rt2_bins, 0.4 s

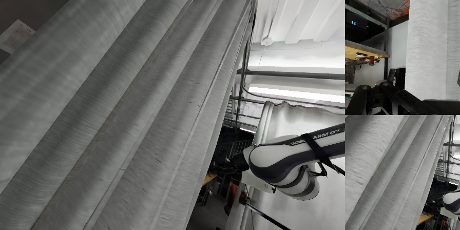R 472 -285 455, 71 -44 -55, 52 85 -1, 88. Camera 309 377 484, 66 -73 20, -73 -55 41

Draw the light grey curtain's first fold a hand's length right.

0 128 128 128 128 128 128 0
